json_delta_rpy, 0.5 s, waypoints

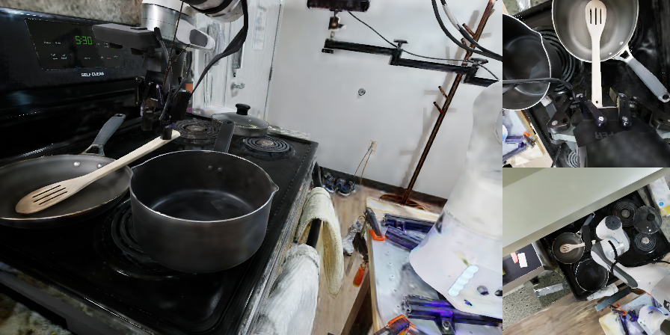R 629 107 105, 5 16 -99, 95 -30 0, 60. Camera 295 531 295, 25 -86 -43, -93 -34 12

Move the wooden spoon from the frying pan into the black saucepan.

{"arm": {"position": {"x": 1.4, "y": 3.8, "z": -23.2}, "rotation": {"roll": 0.1, "pitch": 0.0, "yaw": 0.2}}}
